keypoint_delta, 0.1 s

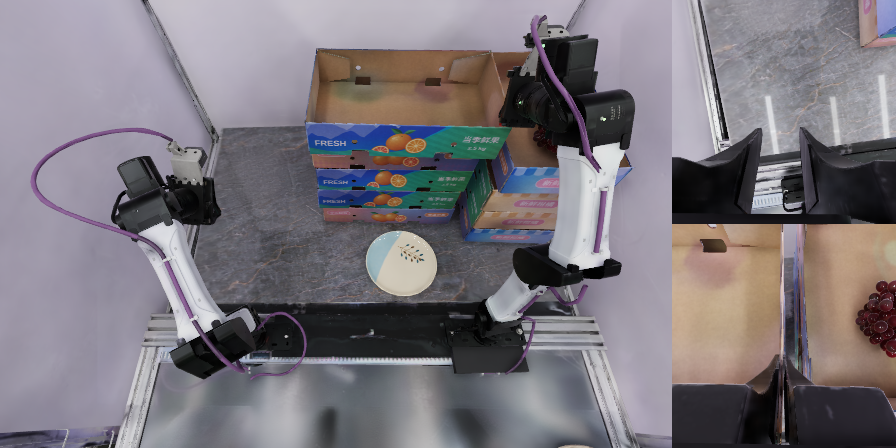R 319 494 530, 5 53 85, 100 2 -6, 3. L -326 651 412, 11 72 68, 99 -1 -15, 36. Camera 955, -4 87 49, 100 5 0

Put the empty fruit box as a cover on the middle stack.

R499500530503492504494491505 L500500500495500501504500499
